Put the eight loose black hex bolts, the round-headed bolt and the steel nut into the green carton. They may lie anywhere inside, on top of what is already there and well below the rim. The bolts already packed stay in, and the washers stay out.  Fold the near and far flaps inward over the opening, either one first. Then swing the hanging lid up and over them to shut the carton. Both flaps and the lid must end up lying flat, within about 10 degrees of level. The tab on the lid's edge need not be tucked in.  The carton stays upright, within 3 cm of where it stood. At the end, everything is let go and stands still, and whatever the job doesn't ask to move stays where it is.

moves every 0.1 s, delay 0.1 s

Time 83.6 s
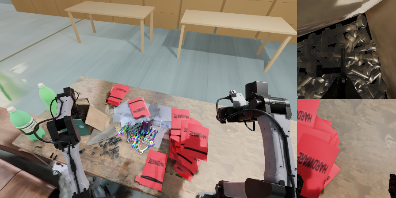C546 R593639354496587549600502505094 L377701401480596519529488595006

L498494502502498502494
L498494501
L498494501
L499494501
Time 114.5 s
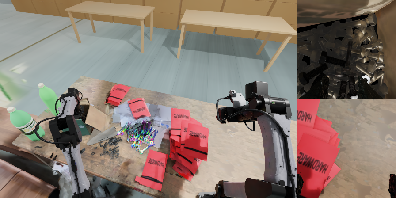C546 R593639354496587549600502505094 L379701399473595516515488598033

L500496504
L500498504
L500499503
L500499502
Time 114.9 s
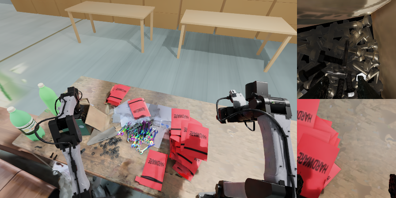C546 R593639354496587549600502505094 L379699400472595517515486598033

hold
L500502501
L500502501
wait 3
L501502500
L501502500
L501484499503496499500
L501467499506493499500
L501444494509489498500
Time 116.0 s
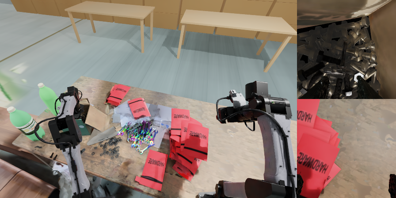C546 R593639354496587549600502505094 L379698401472594518513485598033

L502427488511488498500
L503421476511488496500
L504424466510489495500
L504439452507490493500
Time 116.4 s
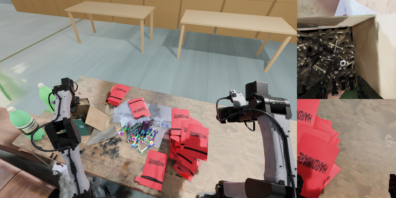C546 R593639354496587549600502505094 L379676399469591527504472596033

L501450443505491492500
L501471441502493492500
L502487445500495492500
L503500451498496492500
